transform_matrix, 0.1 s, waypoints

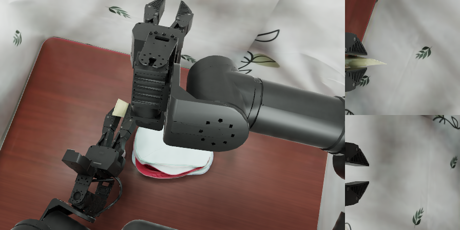R 512 100 446, 85 5 -52, -5 100 3, 29. L 369 188 162, 99 -4 -17, 1 -94 33, 23. Camera 156 7 1018, 26 7 -96, 25 -97 0
right matrix: -0.525 -0.045 0.850 0.512 0.000 0.999 0.053 0.100 -0.851 0.028 -0.525 0.446; gripper: 0.029
left matrix: 0.170 0.015 0.985 0.369 0.331 -0.943 -0.043 0.188 0.928 0.333 -0.165 0.162; gripper: 0.023

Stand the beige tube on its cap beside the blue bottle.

right matrix: -0.525 -0.045 0.850 0.511 0.001 0.999 0.054 0.101 -0.851 0.029 -0.524 0.446; gripper: 0.030
left matrix: 0.170 0.007 0.985 0.369 0.328 -0.943 -0.049 0.189 0.929 0.332 -0.162 0.160; gripper: 0.005
